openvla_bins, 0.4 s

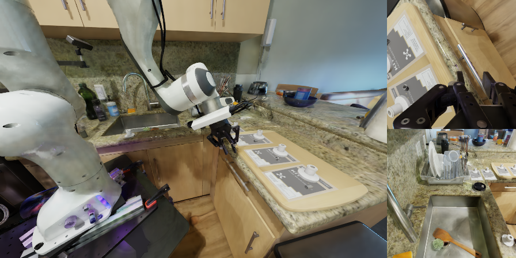R 149 88 470, 42 90 14, -80 29 52, 29. Camera 534, -2 -89 -46

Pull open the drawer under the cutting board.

127 147 152 116 122 84 90
